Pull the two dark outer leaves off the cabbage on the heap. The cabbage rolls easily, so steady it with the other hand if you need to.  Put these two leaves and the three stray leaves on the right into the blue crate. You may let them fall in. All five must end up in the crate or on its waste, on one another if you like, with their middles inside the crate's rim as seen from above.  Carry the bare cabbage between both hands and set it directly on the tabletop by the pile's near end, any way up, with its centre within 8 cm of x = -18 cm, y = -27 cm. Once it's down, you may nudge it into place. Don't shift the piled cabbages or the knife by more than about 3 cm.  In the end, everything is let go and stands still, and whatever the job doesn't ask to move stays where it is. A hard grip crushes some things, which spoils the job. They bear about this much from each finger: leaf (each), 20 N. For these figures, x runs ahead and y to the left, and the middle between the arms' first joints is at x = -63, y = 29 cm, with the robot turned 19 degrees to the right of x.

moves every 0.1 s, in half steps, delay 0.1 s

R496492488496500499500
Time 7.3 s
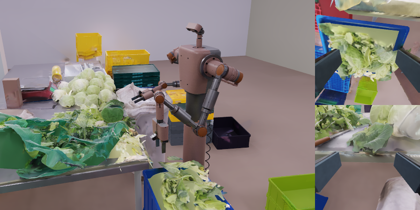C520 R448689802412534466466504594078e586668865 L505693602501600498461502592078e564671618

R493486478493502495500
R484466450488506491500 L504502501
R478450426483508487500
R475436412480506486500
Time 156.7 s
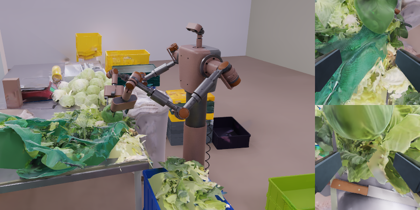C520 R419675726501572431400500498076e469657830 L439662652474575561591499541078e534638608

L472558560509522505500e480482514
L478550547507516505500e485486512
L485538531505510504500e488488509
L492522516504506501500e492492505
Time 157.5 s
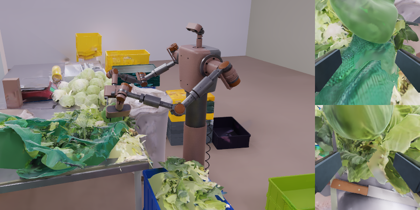C520 R419675726501572431400500498076e469657830 L435671661479571568595500530078e531635611

hold
R500504494 L497504508
R501510485 L496508516
R503514480 L494512521
R505514476 L494514523
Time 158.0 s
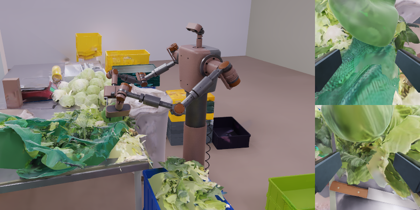C520 R419676723501572430400500499076e470657829 L434672663478570568595501530078e530635612

R505516476 L494516521
R503510486 L497510514
R502508488 L498508512
R502508484e508506477 L494510515
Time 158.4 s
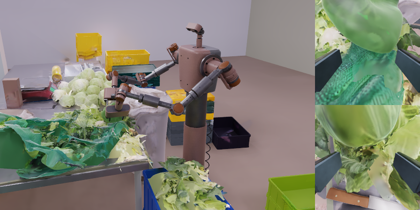C520 R419678720501572430400500499076e470658826 L433673667478570568595501530078e529636614

R502510482e509508476 L494510517
R504506484 L497508514e499494497
R503504486 L497504514e498494495
R503502486 L497502514
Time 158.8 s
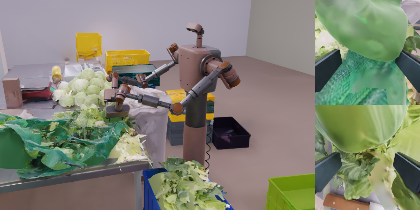C520 R420680717501572431400500498076e471658823 L432676671479570568596500529078e529636616

R504502489 L496502511
R503502491 L497502508
R503502492 L499500508
R503500492 L497500508
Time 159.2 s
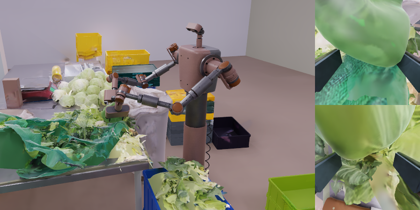C520 R421680715501572430400500498076e472659821 L432676672479570568595500530078e528635616

R503500491e506504483 L497500509
R502500490e507504481 L497500509
R502498490 L497500508e499492491
R501500492 L498500506e500492489
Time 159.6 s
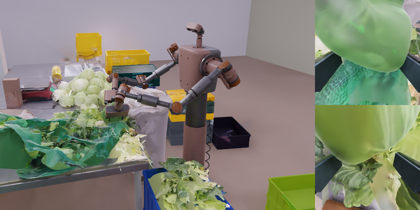C520 R421681714501573431400499497076e472659819 L431676673479571567596501529078e528635616

R503498492 L500500506
R503498492 L498500506
R501498492 L497500508
R501498492 L497498508
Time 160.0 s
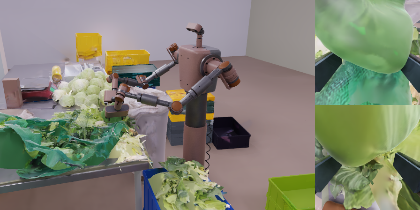C520 R421681713501573432400500497076e472659819 L430676673479571567596501530078e528633616

R501498492 L497498508
R501498492 L498498510
R502496490 L498498510
R501496492e507504486 L497498509e498492493
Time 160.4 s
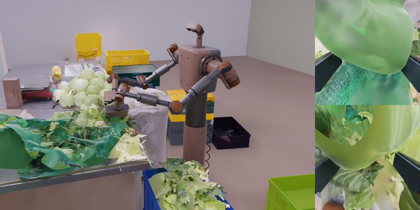C520 R421682713501573432400500498076e473659818 L430676673479571567596501529078e527633616

R501496492e508504484 L497498509e499490491
R502494488 L497498509
R504494489 L498498510
R504494489 L498498510
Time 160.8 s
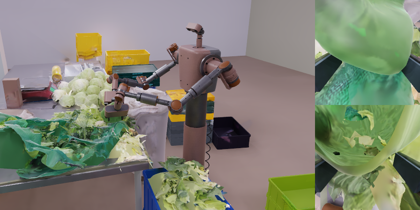C520 R421683712501574432400499497076e474659816 L430677674479572566596501529078e527632615

R502494490 L498496512
R501494492 L498496510
R503494492 L497496508
R503492492 L497496508
